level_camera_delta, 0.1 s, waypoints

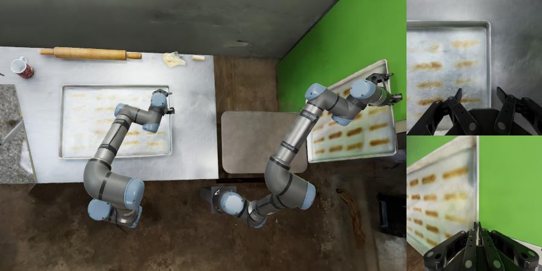R 1001 1001 327, 88 48 -1, 48 -88 0, 7. L -39 1523 368, 4 100 2, 100 -4 5, 88. Camera 1632, 14 98 16, 99 -14 0

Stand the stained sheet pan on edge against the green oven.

R500500500501500500493 L547541483498500503500
